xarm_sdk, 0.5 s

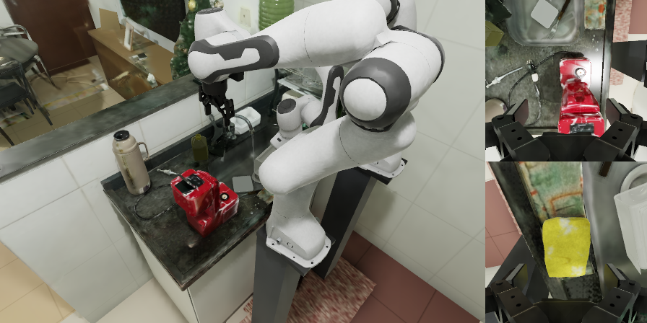R 210 -54 106, -8 -27 -96, 97 -25 -1, 85. L 326 281 441, 0 1 -100, -100 0 0, 85. Camera -295 760 1007, 52 -49 -70, -69 -72 0
right.set_servo_cartesian([210.2, -54.0, 106.3, -179.6, 16.2, 75.7])
right.set_gripper_position(849)
left.set_servo_cartesian([326.1, 281.5, 440.5, 179.7, 0.7, -89.8])
left.set_gripper_position(849)

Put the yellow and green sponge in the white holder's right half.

right.set_servo_cartesian([205.8, -66.7, 53.6, -179.6, 16.1, 75.5])
